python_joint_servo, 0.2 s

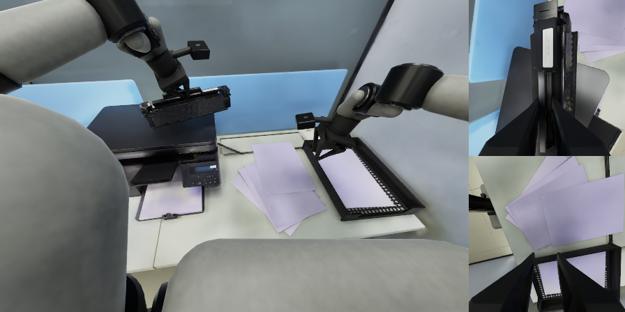R joints -49 79 -44 -140 13 52 -68, 412 -184 230, 2 21 -98, 99 -12 -1, 32. L joints -56 70 -30 -130 22 64 -55, 525 203 359, 42 -21 -88, -85 -42 -31, 18. Torso joints 609. Base. Camera 66 59 577, 69 0 -72, 0 -100 0
right.servo_j([-0.855, 1.377, -0.760, -2.447, 0.230, 0.911, -1.179])
right.gripper.move(0.032)
left.servo_j([-0.975, 1.218, -0.516, -2.263, 0.392, 1.118, -0.966])
left.gripper.move(0.018)
torso.move(0.609)
base.move(0.000, 0.000, 0.000)

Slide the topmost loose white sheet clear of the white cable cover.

left.gripper.move(0.000)
base.move(0.008, -0.006, -0.005)
